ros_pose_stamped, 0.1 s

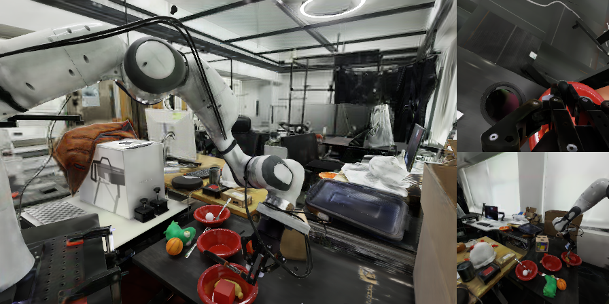R 497 -204 125, -66 -20 -72, -59 74 34, 14. Camera 164 -563 564, 57 80 -21, 82 -58 1
pose: {position: {x: 0.4970, y: -0.2041, z: 0.1248}, orientation: {x: 0.360, y: -0.855, z: -0.041, w: 0.370}}
gripper: {position: 0.0137}

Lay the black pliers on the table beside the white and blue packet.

pose: {position: {x: 0.4815, y: -0.1942, z: 0.1618}, orientation: {x: 0.251, y: -0.895, z: -0.054, w: 0.364}}
gripper: {position: 0.0005}
